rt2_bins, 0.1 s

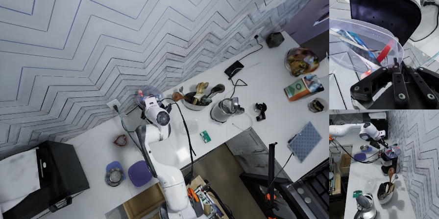R 773 -206 323, 55 4 -83, -38 90 -21, 6. Camera 426 -112 1348, 24 -18 -95, -60 -80 0

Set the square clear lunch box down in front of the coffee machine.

0 128 128 128 128 128 128 254
